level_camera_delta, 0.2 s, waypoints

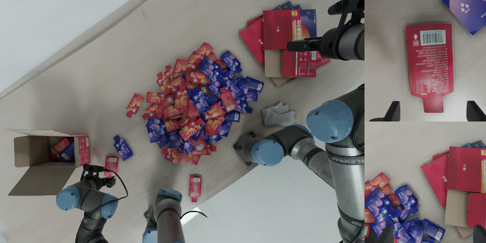R 384 560 281, -6 89 45, 99 0 13, 88. L -395 933 -235, 0 100 0, 99 0 -16, 76. Camera 999, 0 100 5, 100 0 0

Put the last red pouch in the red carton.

R500500500500500500501 L501506508500498501505
